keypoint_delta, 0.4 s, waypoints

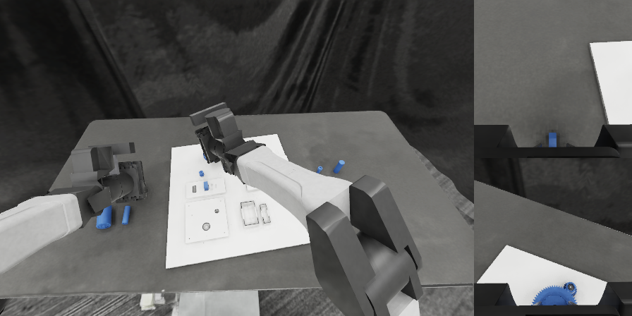R -87 486 402, -45 52 73, 85 0 52, 30. L -293 519 279, -6 73 68, 100 0 10, 30. Camera 544, -2 79 61, 100 2 0

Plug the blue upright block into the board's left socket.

R499508500527504514477504483 L498502506496496503505496504
